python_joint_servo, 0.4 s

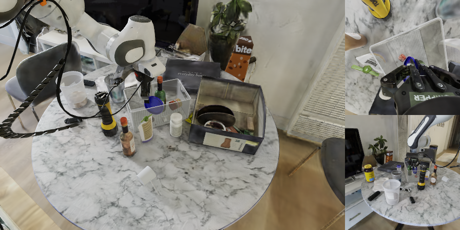R joints 21 42 -18 -98 19 140 47, 669 51 102, 0 1 -100, 82 57 1, 9. Camera 133 -467 742, 58 41 -70, 60 -80 2
arm.servo_j([0.362, 0.734, -0.320, -1.710, 0.339, 2.439, 0.825])
arm.gripper.move(0.009)

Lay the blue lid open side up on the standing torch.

arm.servo_j([0.381, 0.637, -0.350, -1.728, 0.300, 2.362, 0.853])
arm.gripper.move(0.000)
